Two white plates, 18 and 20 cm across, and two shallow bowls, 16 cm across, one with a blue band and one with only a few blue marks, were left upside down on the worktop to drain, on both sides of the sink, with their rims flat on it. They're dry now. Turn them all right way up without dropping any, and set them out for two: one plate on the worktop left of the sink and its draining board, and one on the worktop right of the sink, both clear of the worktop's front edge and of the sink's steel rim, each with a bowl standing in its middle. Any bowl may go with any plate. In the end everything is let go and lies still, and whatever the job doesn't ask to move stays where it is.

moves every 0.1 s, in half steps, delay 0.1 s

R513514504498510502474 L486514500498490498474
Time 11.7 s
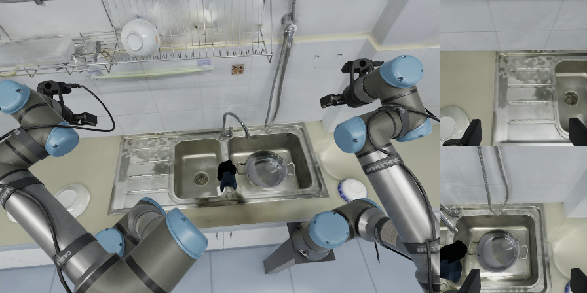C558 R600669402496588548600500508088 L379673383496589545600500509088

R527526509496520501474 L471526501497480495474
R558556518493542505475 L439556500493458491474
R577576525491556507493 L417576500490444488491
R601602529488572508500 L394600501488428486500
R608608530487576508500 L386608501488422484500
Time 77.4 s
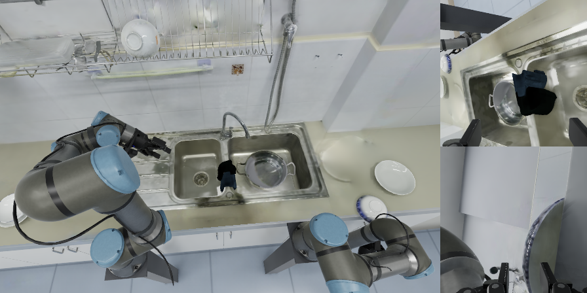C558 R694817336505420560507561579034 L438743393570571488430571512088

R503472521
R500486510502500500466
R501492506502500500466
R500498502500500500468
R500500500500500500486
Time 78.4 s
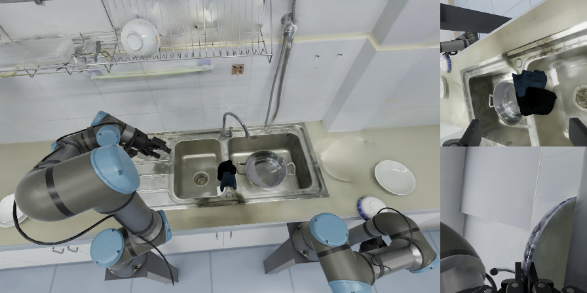C558 R695813338505420560507560580007 L438743393570571488430571512088

hold
R500486500
R502468500498500502494
R530440493489502506494
R556426483478504509495
R582400483460504511495
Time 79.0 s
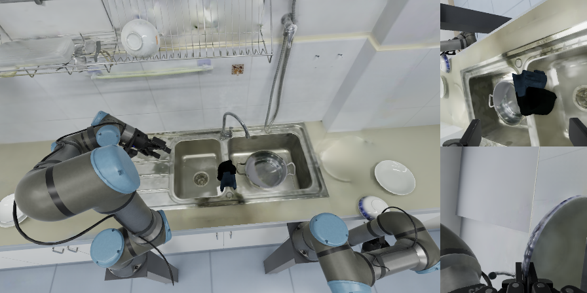C558 R699805337509425565505566575006 L438743393570571488430571512088

R589386489445500511495
R584382508428494506495
R573394524419486501495
R557416546411482497495
R550430555411480497495
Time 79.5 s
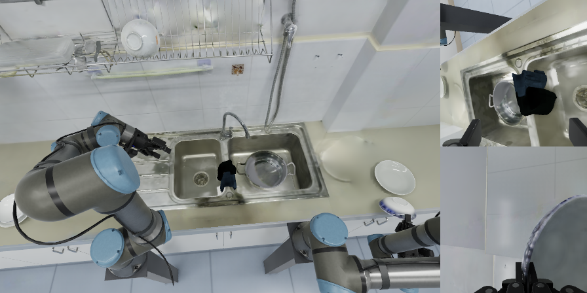C558 R716781341506473596499596527006 L438743393570571488430571512088

R541450568411482497495
R538458575411482497495
R538470587407484497495
R534474597406484494495
R533488603406488494495
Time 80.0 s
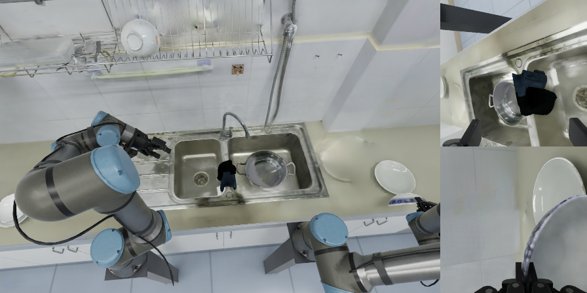C558 R724774356493539592500592461006 L438743393570571488430571512088

R531494605410490493495
R529504606410494493495
R527506608410496493495
R522516609410498491495
R520522611412498491495
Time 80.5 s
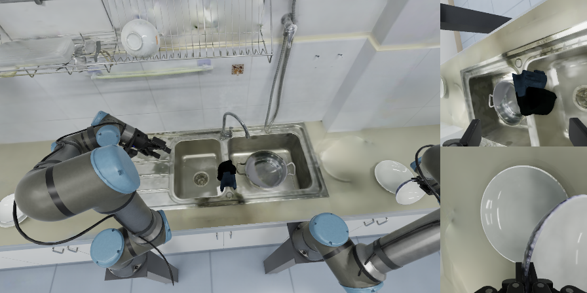C558 R731776382492594533508534406006 L438743393570571488430571512088

R516544612411498489495
R511558613411498489495
R505574602419498486495
R503580592427498486495
R500570561449498489495
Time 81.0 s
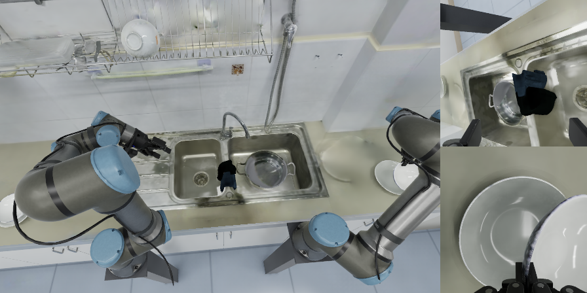C558 R734790406501594466509466406006 L438743393570571488430571512088

R501554543467498492495
R499526516486500498495
R500510510
hold
hold
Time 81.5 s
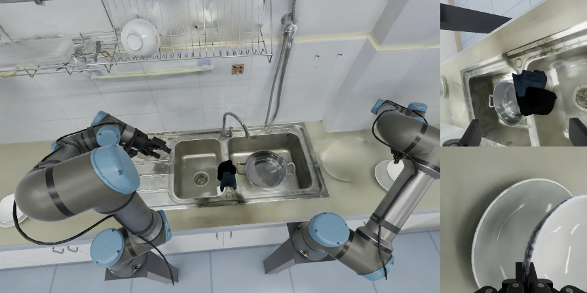C558 R734796411504588452508452413006 L438743393570571488430571512088

hold
R500516502502502498495
R502534502
R502550500502504498495
R504554501500504498495
R504544501
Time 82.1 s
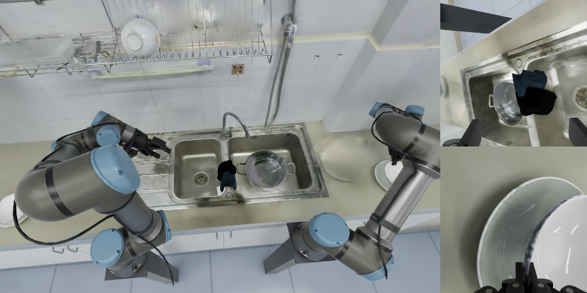C558 R734804412504588453506453412006 L438743393570571488430571512088

R502534500
R500516500502500500515
R500508500502500500515
R500502498500500500515
hold
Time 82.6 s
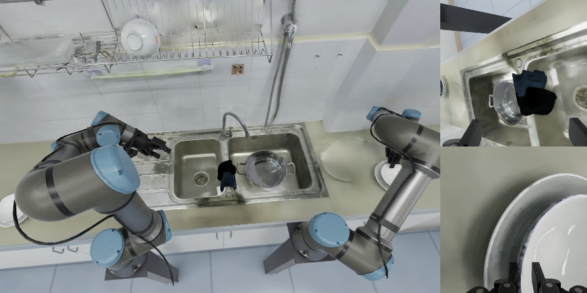C558 R734808412504589454506453412020 L438743393570571488430571512088

hold
hold
R499486508
R499472516
R497442528500500500540
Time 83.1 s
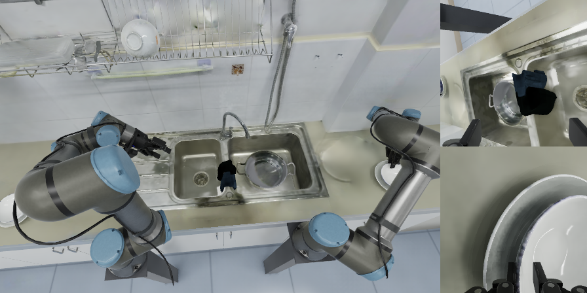C558 R734807412504588453505453412020 L438743393570571488430571512088

R498422536502500500540
R498388538502500500540
R498368536500500498540
R497366530500500498539
R498382526500500498526
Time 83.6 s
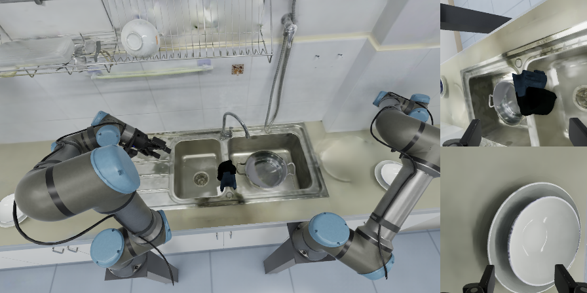C558 R734786419504588453505453412069 L438743393570571488430571512088

R497416518500500500512
R498440514
R499472506
R499484504
R500496502
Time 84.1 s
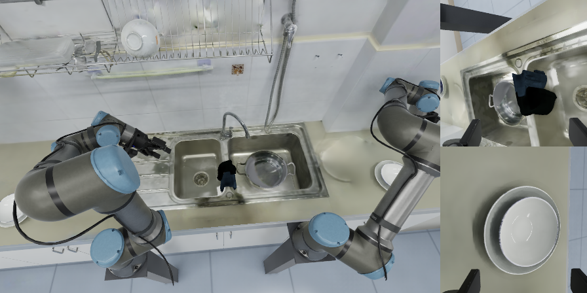C558 R733771422504588453505453412088 L438743393570571488430571512088

R500496502
R500496502
R500496502
R500496502
hold
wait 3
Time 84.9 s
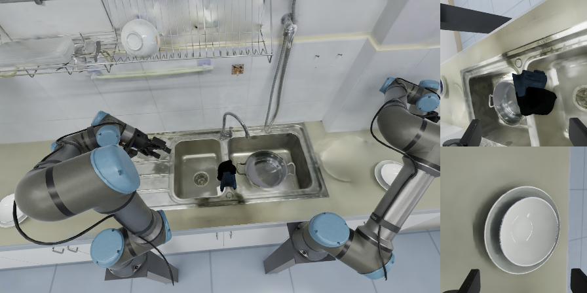C558 R733770422504588453505453412088 L438743393570571488430571512088

hold
hold
hold
hold
hold
